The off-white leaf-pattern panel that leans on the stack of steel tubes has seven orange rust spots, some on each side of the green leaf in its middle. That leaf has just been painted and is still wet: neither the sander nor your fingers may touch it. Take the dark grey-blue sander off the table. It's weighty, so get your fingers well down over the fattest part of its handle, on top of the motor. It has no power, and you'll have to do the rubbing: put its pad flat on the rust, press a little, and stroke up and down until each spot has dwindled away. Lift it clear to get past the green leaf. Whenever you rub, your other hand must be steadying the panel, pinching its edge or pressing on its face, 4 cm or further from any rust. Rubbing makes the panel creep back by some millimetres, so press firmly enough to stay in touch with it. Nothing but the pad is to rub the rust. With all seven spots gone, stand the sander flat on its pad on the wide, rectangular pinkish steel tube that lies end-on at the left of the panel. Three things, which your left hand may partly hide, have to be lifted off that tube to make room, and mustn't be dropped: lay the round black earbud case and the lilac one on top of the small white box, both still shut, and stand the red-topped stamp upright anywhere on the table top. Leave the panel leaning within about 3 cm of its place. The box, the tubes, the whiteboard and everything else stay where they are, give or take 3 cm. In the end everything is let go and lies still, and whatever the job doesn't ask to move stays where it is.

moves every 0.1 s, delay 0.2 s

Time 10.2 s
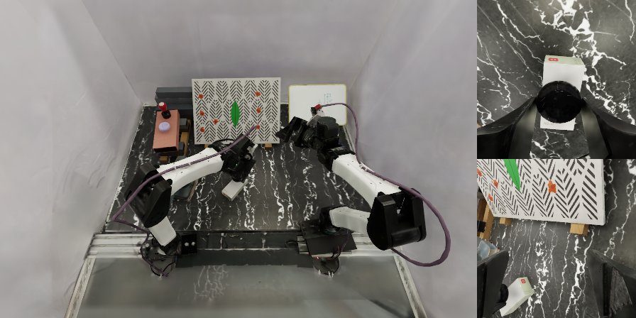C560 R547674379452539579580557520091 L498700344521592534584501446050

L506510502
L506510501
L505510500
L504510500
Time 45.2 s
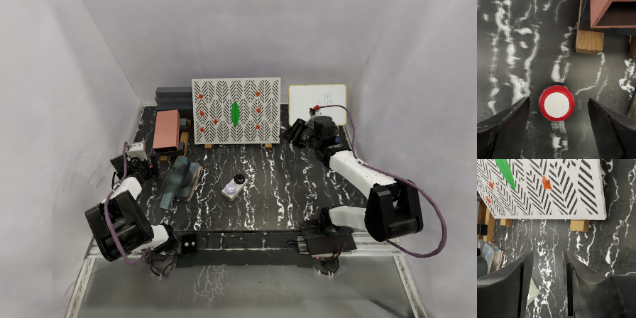C560 R546679382453544576576564510023 L399703357491564577599500512067

R501496517493510510500 L504467492492507499500
R501498517493510510500 L510473485489507498523
R501499518492510510500 L515474481488508498523
R501501519490511511500 L518464480488509499517
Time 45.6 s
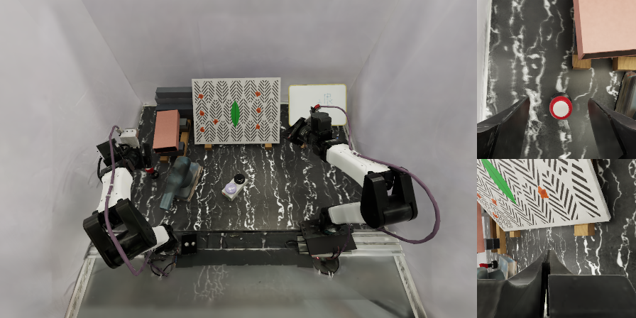C560 R546680387456548576570572495000 L399687360494563578600502505070

R501499517492509509500 L515467484491508499500
R502501516492510509500 L526479479491508499500
R501502515491510509500 L537493473490508498500
R501504517489511510500 L546497469489509498500
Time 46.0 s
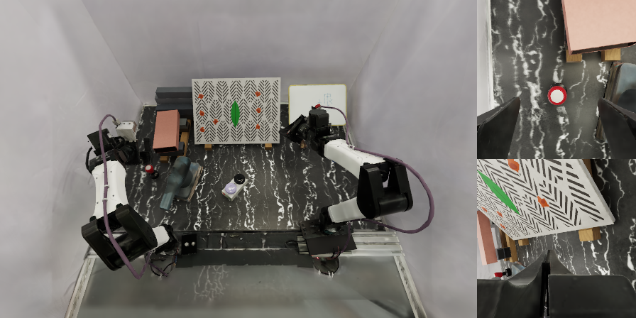C560 R545681391457550575562577484000 L401677358499567574600503499089

R502503515491509508500 L535496473491507500500
R503503515491510509500 L532500471490504500500
R503504515490510509500 L532505470489503500500
R502505517489511510500 L538507468488504501500
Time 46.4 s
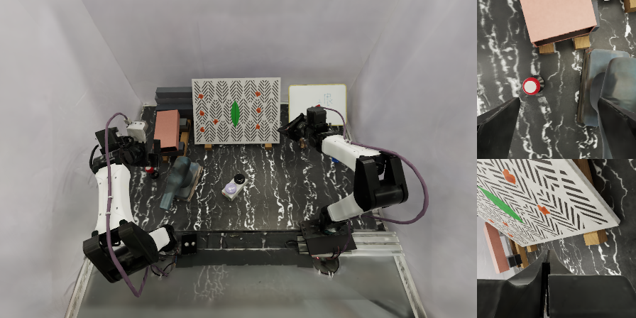C560 R545683394459553574555580474000 L413673353507570571599502488089

R502504515490509508500 L531507471490502500500
R502506515490510509500 L530513471489501500500
R502507516489510510500 L530517472488500500500
R501509519488511511500 L535520471488501501500
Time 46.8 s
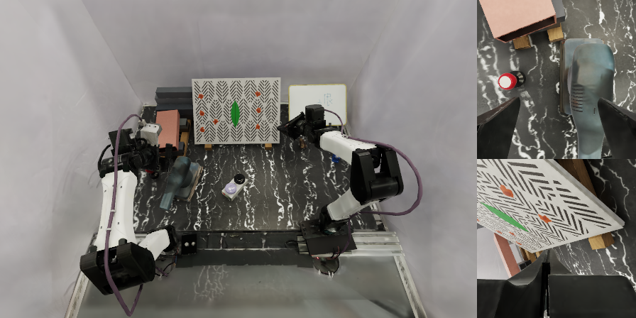C560 R545685398460556573546581463000 L425672347513572568598503479089

R502507515490509508500 L525516476490499501500
R501513519491509508500 L511520484492496501500
R501517523492508507500 L500523492493494501500
R501520527492508507500 L498527496493495502500
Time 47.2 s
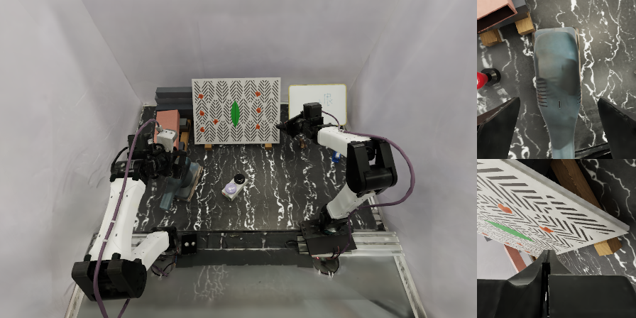C560 R545687402461559571536580452000 L437675342518576563596501472089

R502519525495506505500 L498518499496496502500
R502512522498504504500 L497509502498496502500
R501504519501503503500 L495504501499496502500
R501502518502502502500 L495503500498496502500
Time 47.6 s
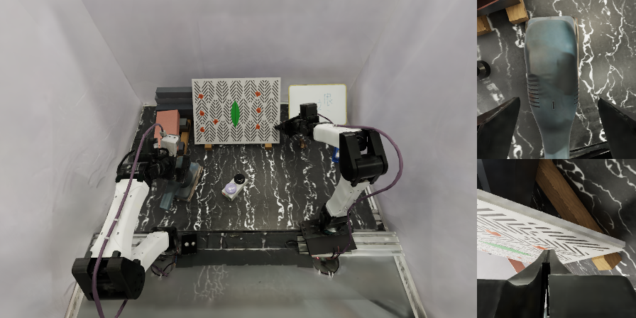C560 R545696408463564567529577443000 L438681340516579559597499474089

R500502515503501502500 L496504499498497502500
R500502514 L496504498498497502500
R501502513 L496504498498498501500
R500502513 L497503498
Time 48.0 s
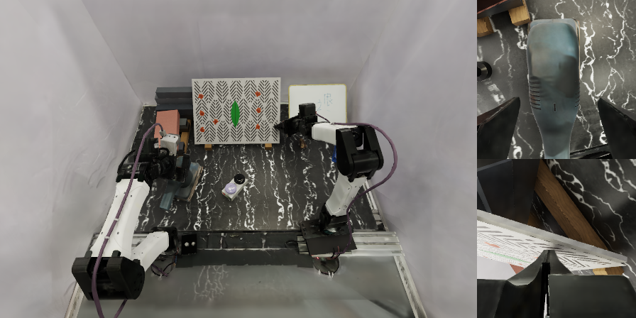C560 R545698411463564567528577442000 L438681341515578560597500475089

R500502514 L498503498
R499503514 L499502498
R500503514 L500501498
R501502515502503499500
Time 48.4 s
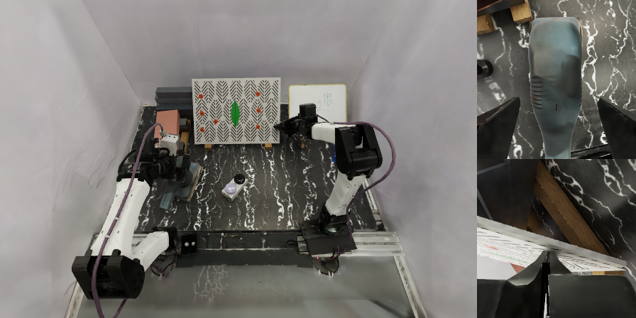C560 R545699411461563567527577442000 L437682341514579560597501476089

R502502515503503499500
R502502515503503498500
R502502515503503498500
R502502515503503498500
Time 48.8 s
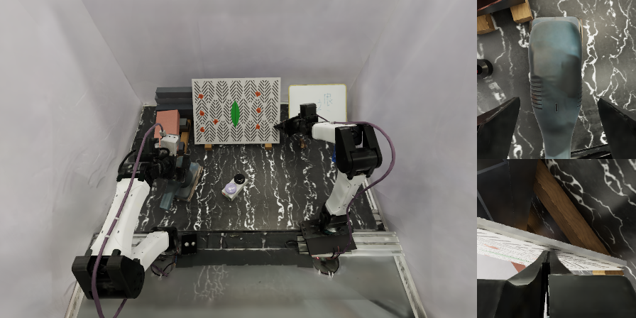C560 R545699411460563566526577442000 L437682341514579560597501477089

R502502515503503499500
R502502515503503499500
R502502515503503499500
R502502515503503498500
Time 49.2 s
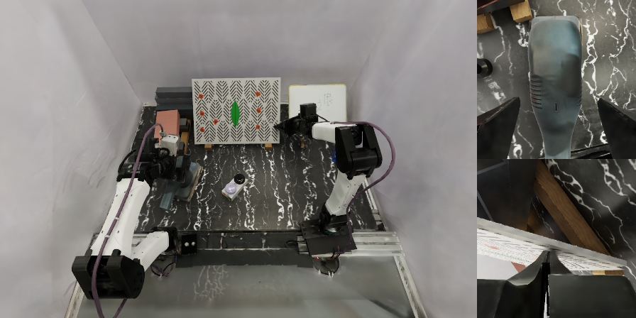C560 R545699411459564566526577442000 L437682341514579559597501476089

R502502515503503498500
R502502515503503498500
R502502515503503498500 L500509503
R502502515503503498500 L500518506
R502502515504504498500 L500527508
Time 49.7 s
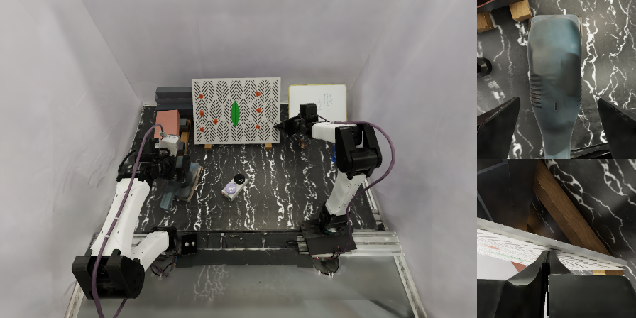C560 R545699411459564565526577442000 L437682340514580559597501476089

R502502515504503498500 L500527512502499500500
R502502515504503498500 L500521515504499500500
R502502515504503498500 L500514517506499500500
R502502515504504498500 L499509517506499500500
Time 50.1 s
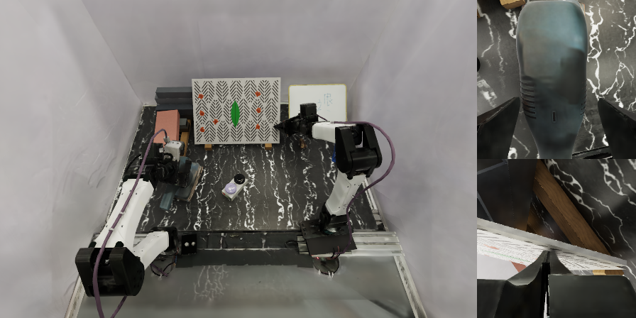C560 R545699411459564565526577442000 L437692339514583554597499477089

R502502515504503498500 L499507514506499500500
R502502515504503498500 L499506512505499500500
R502502515504503498500 L500506510505499500500
R502502515504503498500 L500505510505499500500
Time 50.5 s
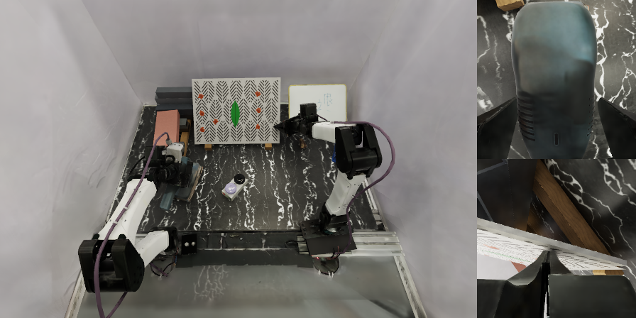C560 R545699411459564565526577442000 L437697341514582555597499477089

R502502515504504498500 L499506509504499500500
R502502515504503498500 L499505509504499500500
R502502515504503498500 L499502509504499500500
R502502515504503498500 L500500508504499500500
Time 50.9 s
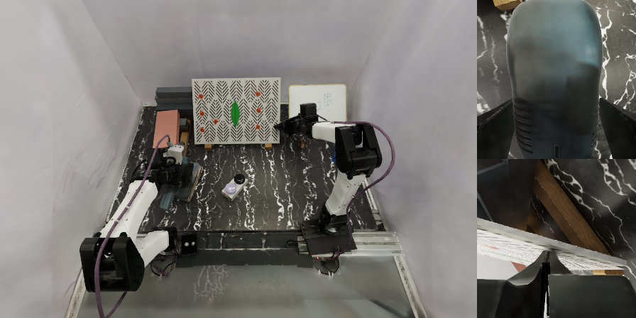C560 R545699411459564565526577442000 L437699341514582556597500477089

R502502515504503498500 L499498508504499500500
R502502515504503498500 L499497507503499500500
R502502515504504498500 L499497507503499500500
R502502515504503498500 L500497506503499500500
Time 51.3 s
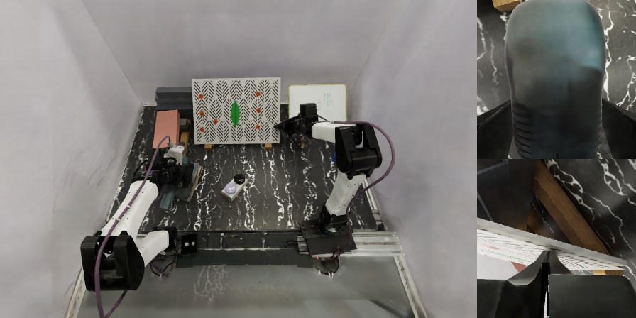C560 R545699411459564565526577442000 L437700342514581557597500477089

R502502515504503498500 L500498506
R502502515504503498500 L499498504
R502502515504503498500 L499499502
R502502515504503498500
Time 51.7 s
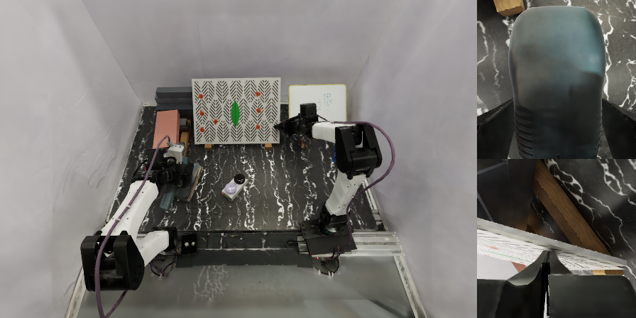C560 R545699411459564565526577442000 L437700343514580559597500477089

R502502515504503498500
R502502515504503498500
R502502515504503498500 L500503499
R502502515504504498500 L500505499
R502502515504504498500 L500505500499500500475
R502502515504503498500 L500504500500500500475
